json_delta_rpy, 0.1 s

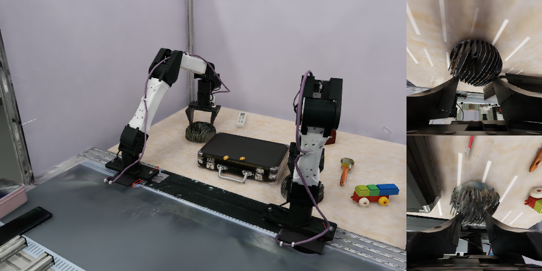R 180 -265 59, 21 3 -98, 19 -98 1, 59. L 397 239 59, -2 0 -100, 27 -96 -1, 84. Camera -836 -459 670, 79 44 -42, 49 -87 0

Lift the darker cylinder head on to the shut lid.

{"right": {"position": {"x": -0.5, "y": -0.2, "z": -0.1}, "grip": 0.19}}
